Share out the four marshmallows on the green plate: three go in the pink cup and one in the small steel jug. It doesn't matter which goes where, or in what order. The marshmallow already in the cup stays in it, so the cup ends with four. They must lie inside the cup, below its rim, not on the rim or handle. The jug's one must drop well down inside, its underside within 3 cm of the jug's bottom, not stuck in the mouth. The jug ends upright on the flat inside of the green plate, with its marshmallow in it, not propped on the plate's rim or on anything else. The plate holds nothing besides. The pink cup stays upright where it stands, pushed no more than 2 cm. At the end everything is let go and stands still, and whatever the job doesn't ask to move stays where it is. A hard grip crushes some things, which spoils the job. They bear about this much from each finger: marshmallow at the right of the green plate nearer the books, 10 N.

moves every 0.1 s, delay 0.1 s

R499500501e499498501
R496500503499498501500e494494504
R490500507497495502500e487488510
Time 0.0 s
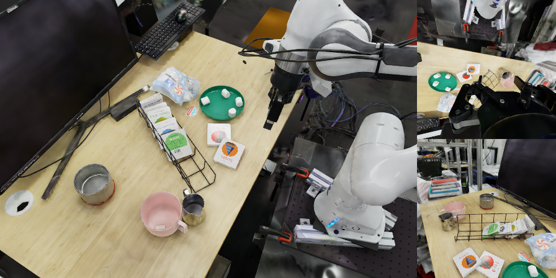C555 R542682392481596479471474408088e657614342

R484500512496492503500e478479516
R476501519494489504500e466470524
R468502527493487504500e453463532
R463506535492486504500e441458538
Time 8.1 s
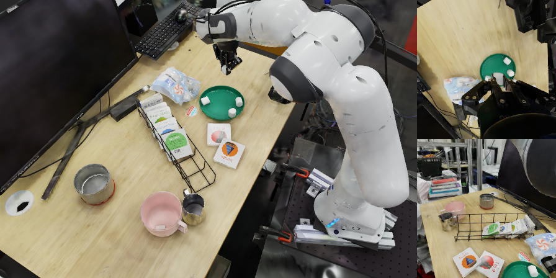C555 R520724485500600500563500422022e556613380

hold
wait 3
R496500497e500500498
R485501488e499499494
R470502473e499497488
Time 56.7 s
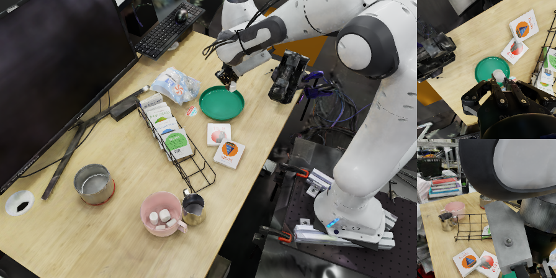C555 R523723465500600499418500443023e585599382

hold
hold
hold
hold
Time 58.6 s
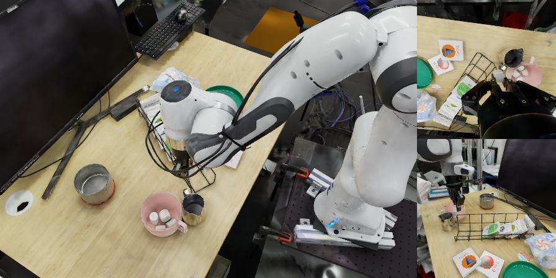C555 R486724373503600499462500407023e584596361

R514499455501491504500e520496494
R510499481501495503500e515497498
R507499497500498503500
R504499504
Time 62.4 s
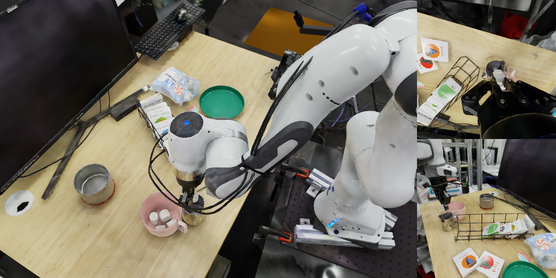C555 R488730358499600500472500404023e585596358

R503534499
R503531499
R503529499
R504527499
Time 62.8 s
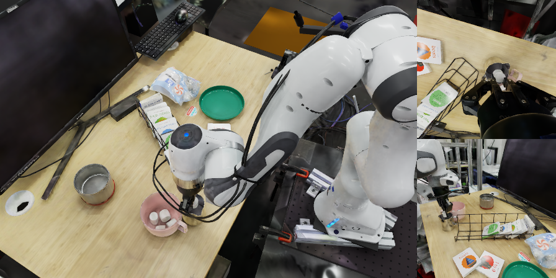C555 R488739358499600500472500404023e578598358

R504526499
R504518499500500500506
R504510499500500500506
R503503499500500501505
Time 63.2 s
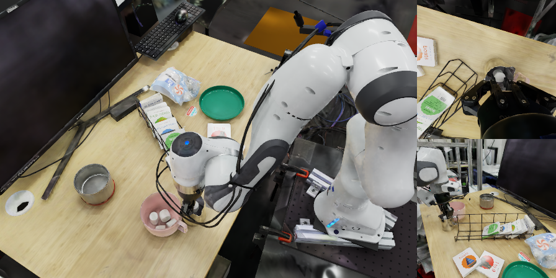C555 R488746358500600500472500404027e572600358

R502499499
R503498499
R503498499
R503498499
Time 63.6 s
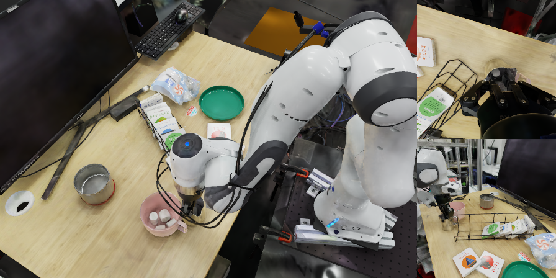C555 R488747358499600500472500404030e572600358

R503498499
R504498499
R503498499
R506494499
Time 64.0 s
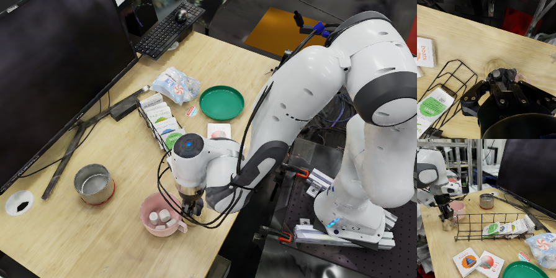C555 R488747358499600500472500404030e572600358

R508491499500500499500
R509486499500500498500
R510482500500500497500
R507472500500500497500
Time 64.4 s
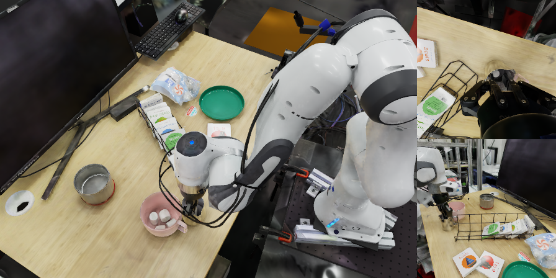C555 R489745358498600500472500404030e575599358

R504465500500500497500
R500469500
R496476500500500499500
R496487500500500499540
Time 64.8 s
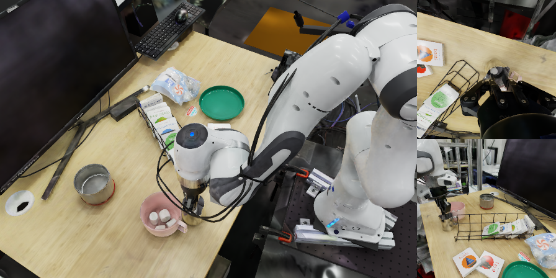C555 R490735357498600500472500404030e582597358

R497495500500500498540
R499499500500500497540
R499500500500500497540
R499500500500500497537
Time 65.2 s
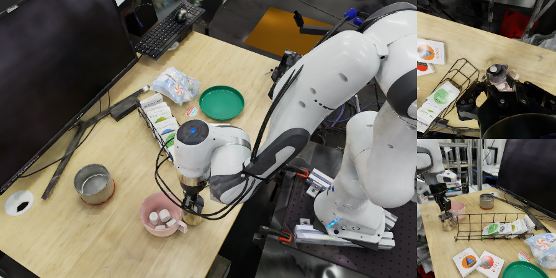C555 R490734357497600500472500404056e584596358

R499500500500500497527
R498500500500500498518
R497501500500500498508
R497502500
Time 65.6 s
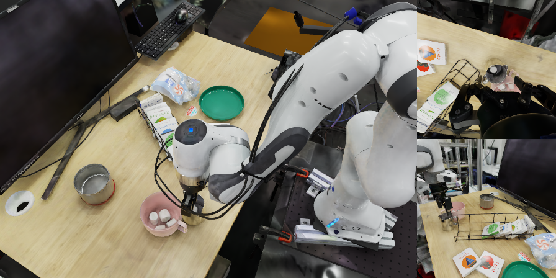C555 R490733357499600500472500404088e584596358

R498503500
R498503500
R499502500
hold
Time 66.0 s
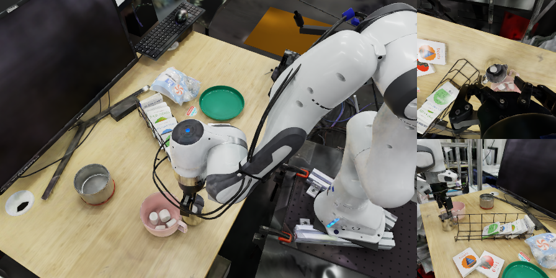C555 R489734357500600500472501404088e583596358

hold
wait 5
R497508500500500502500
R494517500500500503500
R494528500500500503500
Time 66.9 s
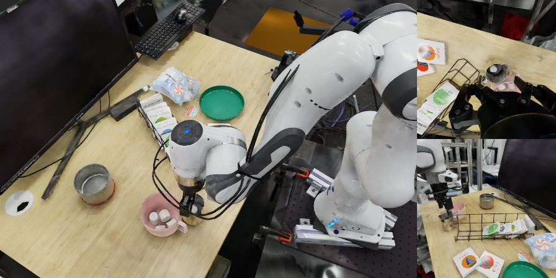C555 R489735357500600500472500404088e581597358

R496538500
R498539500
R499535500
R499525500
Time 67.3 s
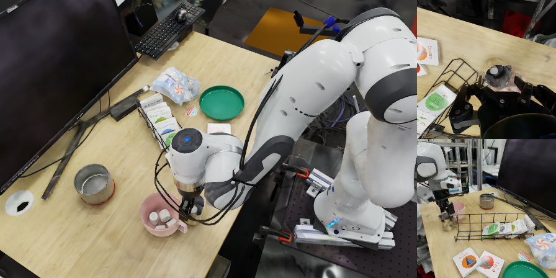C555 R488743357500600500472500404088e575599358

R498517500
R498509500500500502492
R497504500500500502492
R497502500500500502493
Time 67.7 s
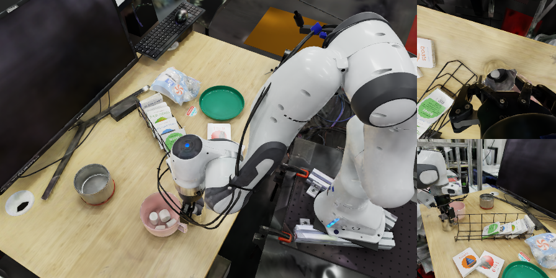C555 R488748358500600500472501404083e571601358

R497501500
R497501500
R497501500
R498502500
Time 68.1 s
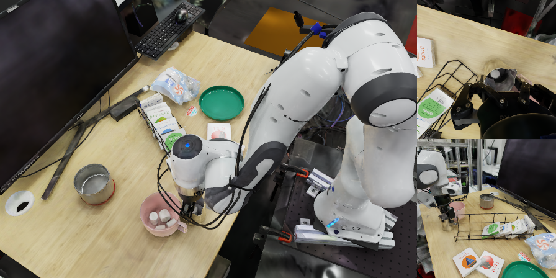C555 R488748358499600500472500404080e571601358

R499502500
R501502500
R501502500
R502501500500500501480
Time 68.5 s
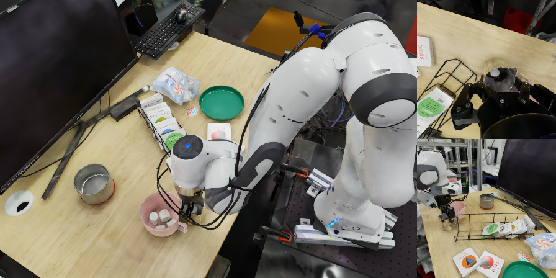C555 R487748357498600500472500404080e570601358

R502500500500500501480
R502500500500500500483
R502499500500500500489
R502499500500500500489
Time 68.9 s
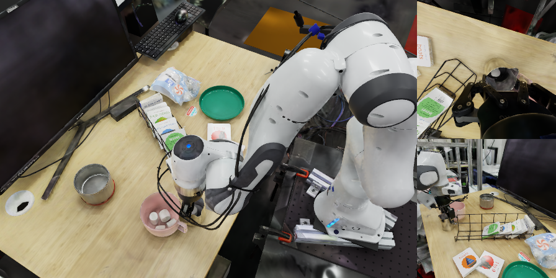C555 R487749357498600500473500404072e570601358

R502499500500500500489
R502499500
R502499500
R502499500
R502499500
R508494500500500498490
R513489500500500496490
R517469499500500495490
R518449498500500496490
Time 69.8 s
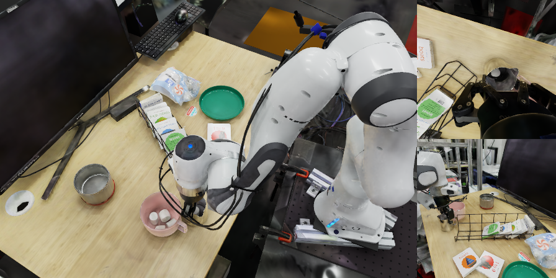C555 R490748357500600500473501404072e574600358

R511431498
R507422499
R505418500
R504417500
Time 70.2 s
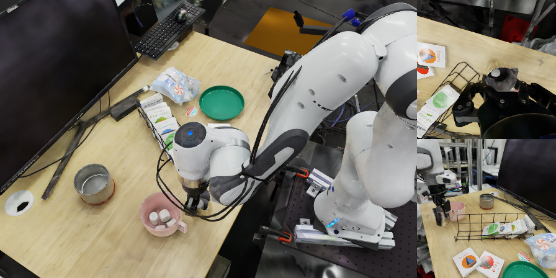C555 R492732357502600500473501404072e585596358

R498440500500501501490
R493464500499501502490
R493484500
R495495500
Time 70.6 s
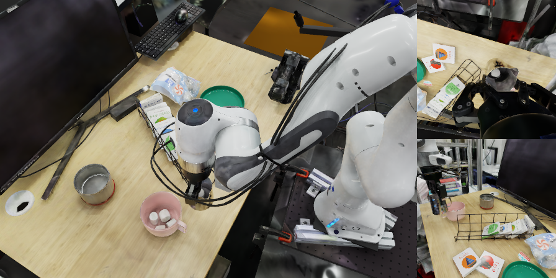C555 R493716357499600501473500404072e598594358

R496497500
R495497500
R495497500
R495497500
R495497499
R495497499
R495497499
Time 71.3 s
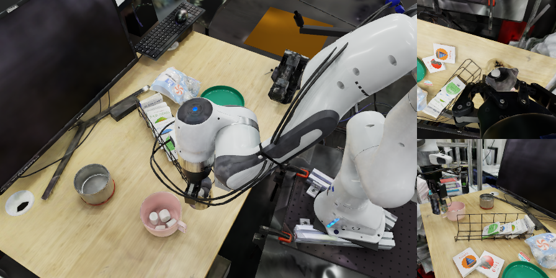C555 R492715357499600500473500404072e598594358

R497499499
hold
hold
hold
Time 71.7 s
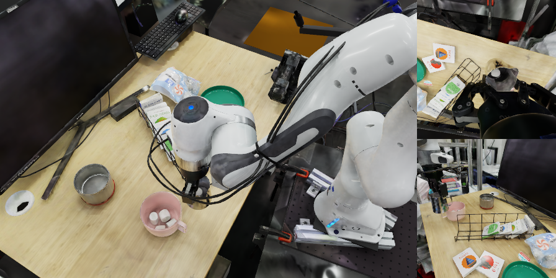C555 R491715357500600500472500404072e597594358

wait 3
R502499508
R504499517
R506499531
R509499541
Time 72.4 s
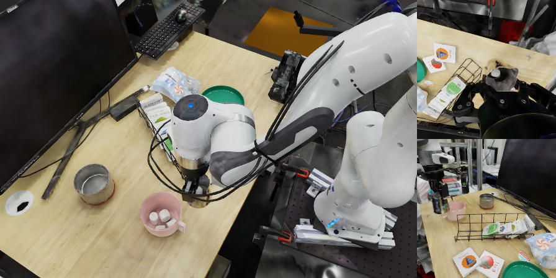C555 R492715360500600499472499404072e597594359

R511499547
R513499549
R515499549
R516498548
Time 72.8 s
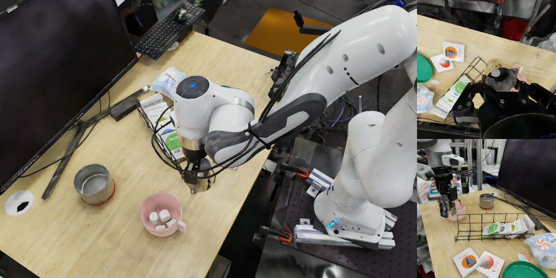C555 R493715375500600498471498404072e597594360

R517498548
R517498548503498501490
R517498548503498501490
R517498547503498501490
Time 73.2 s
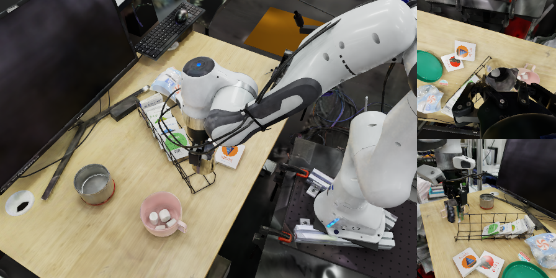C555 R496715387500600498471498404072e598594362

R516499548502498500490
R515499548502498500490
R514498549503498500490
R512499550503498500490
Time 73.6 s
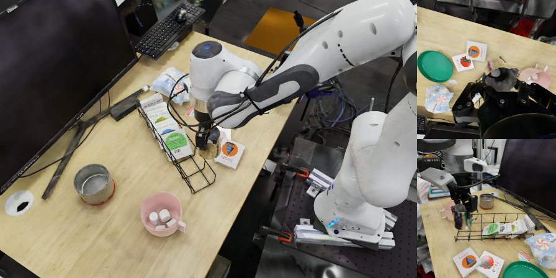C555 R501715401500600498471498404072e599594364

R510499549503498499490
R510501550502498499490
R510502551502498498490
R510502551502499498490
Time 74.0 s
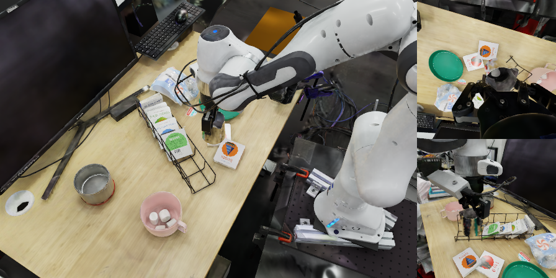C555 R504715415499600498471498404072e598594366

R509502550502499498490
R509502550
R509502548501498498490
R508502548
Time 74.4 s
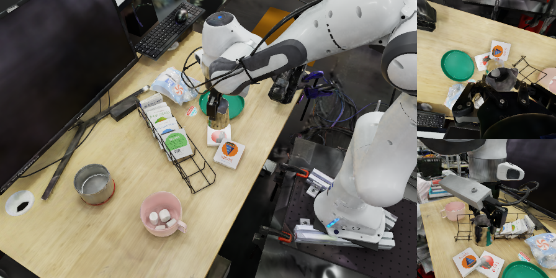C555 R509715432500600499471499404072e594595369

R507502548
R505502548
R505503549
R505503550
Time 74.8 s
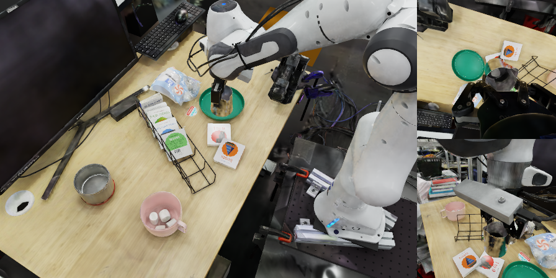C555 R512715446500600499472499404072e589596372

R505503550
R505507550
R504512550
R504516549
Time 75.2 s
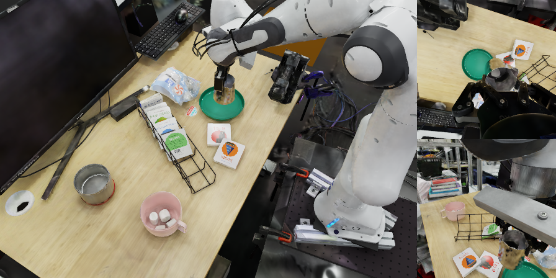C555 R515715458500600499472499404072e584598376

R501526546501500500490
R498533542502500500490
R496539540504500501490
R495531532504499501490
